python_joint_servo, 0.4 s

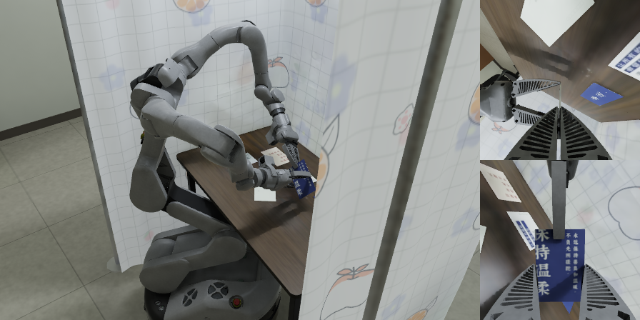R joints 40 -43 -154 -129 42 -8 -41, 528 9 114, 66 61 -45, 66 -17 73, 86. L joints -57 17 -169 -117 32 40 47, 509 71 144, 35 -79 -50, 66 59 -47, 1. Camera 433 -1490 1227, -9 82 -56, 99 10 0
right.servo_j([0.692, -0.756, -2.695, -2.250, 0.736, -0.138, -0.708])
right.gripper.move(0.086)
left.servo_j([-0.989, 0.299, -2.949, -2.048, 0.555, 0.695, 0.820])
left.gripper.move(0.001)

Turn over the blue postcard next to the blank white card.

right.servo_j([0.692, -0.756, -2.694, -2.250, 0.735, -0.138, -0.708])
left.servo_j([-0.989, 0.302, -2.949, -2.044, 0.555, 0.691, 0.823])
left.gripper.move(0.000)
